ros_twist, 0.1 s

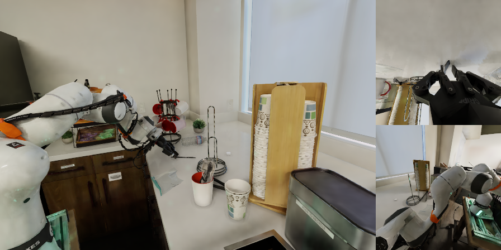R 686 381 15, 49 -47 -73, 70 71 1, 33. Camera 144 -561 511, 55 80 -26, 82 -58 -5

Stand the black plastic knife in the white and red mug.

twist: {linear: {x: 0.000, y: 0.004, z: -0.022}, angular: {x: 0.00, y: 0.00, z: 0.00}}
gripper: {position: 0.032}
